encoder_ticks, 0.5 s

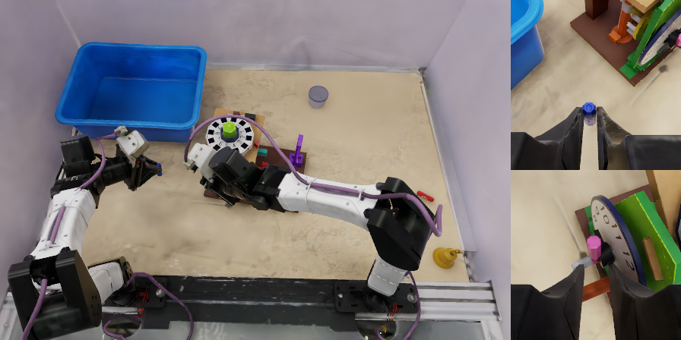R joints 62 99 70 -16 10 -7, 244 74 124, 47 52 -71, 85 -49 20, 23. L joints 15 63 35 -16 58 41, 283 245 146, 57 -72 -39, -78 -62 0, 13. Camera -158 -1 963, 47 0 -88, 2 -100 2
2749,3176,2847,1861,2160,1963,23,2223,2770,2442,1862,2703,2511,13

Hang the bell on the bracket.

2673,2995,2806,1683,1994,2148,23,2223,2770,2442,1862,2703,2511,0
